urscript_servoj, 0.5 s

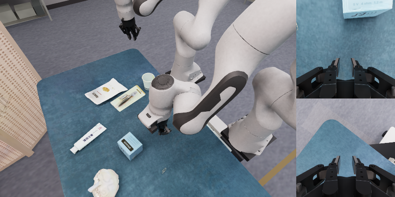R joints -12 -35 -40 -159 -42 120 77, 183 -543 213, -19 -13 -97, -60 80 1, 26. L joints -13 4 -20 -152 3 156 -88, 352 19 88, -1 0 -100, 14 -99 0, 23. Camera 581 306 795, -32 -53 -79, -86 52 0
servoj([-0.2114, -0.6193, -0.6961, -2.7763, -0.7273, 2.1017, 1.3448]) # right
rq_move(178) # right
servoj([-0.2195, 0.0684, -0.3544, -2.6579, 0.0498, 2.7206, -1.5381]) # left
rq_move(185) # left

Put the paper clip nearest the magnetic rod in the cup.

servoj([-0.1288, 0.0845, -0.2615, -2.6791, 0.0640, 2.7573, -1.4234]) # left
rq_move(184) # left
